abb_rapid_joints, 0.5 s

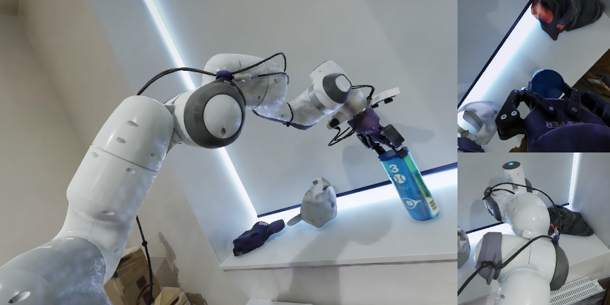R joints -27 51 27 -64 -29 120 -142, 794 -172 200, 17 -13 -98, -61 -79 0, 77. Camera 35 -463 410, 60 80 3, 72 -52 -45
MoveAbsJ [-27.4,51.0,27.3,-63.6,-29.5,119.8,-142.3], vmax, fine, tool0;
g_MoveTo 77.4;

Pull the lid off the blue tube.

MoveAbsJ [-32.4,49.5,30.6,-69.7,-26.5,126.0,-143.7], vmax, fine, tool0;
g_MoveTo 37.6;
